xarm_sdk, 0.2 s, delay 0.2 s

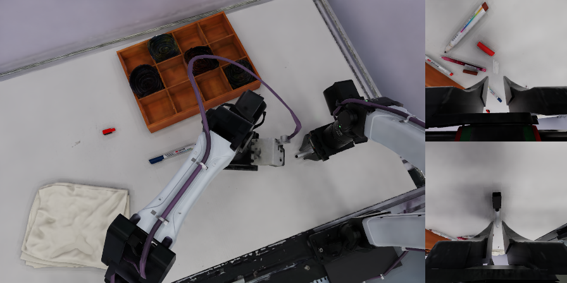R 235 -300 17, -1 3 -100, -100 -2 1, 21. L 290 -80 56, -9 -19 -98, -91 42 0, 36. Camera 152 4 755, 26 -9 -96, -34 -94 0
right.set_servo_cartesian([235.4, -300.5, 17.2, 179.7, 1.7, -88.9])
right.set_gripper_position(214)
left.set_servo_cartesian([290.3, -79.8, 56.1, 180.0, -11.8, -114.9])
left.set_gripper_position(370)

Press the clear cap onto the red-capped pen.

right.set_servo_cartesian([236.2, -301.2, 17.7, 179.8, 1.7, -89.0])
right.set_gripper_position(216)
left.set_servo_cartesian([287.9, -77.0, 52.6, 179.5, -11.6, -114.9])
left.set_gripper_position(366)
